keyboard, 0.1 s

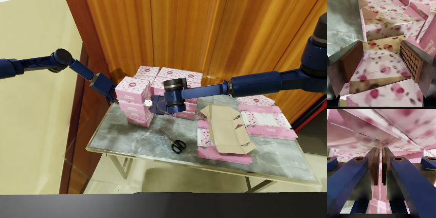R -74 542 547, -36 62 70, 18 -68 71, 3. L -232 550 584, 55 83 9, 22 -25 94, 50. Base. Camera 746, 0 73 68, 100 0 0

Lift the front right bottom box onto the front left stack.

B 3 4 -0.4
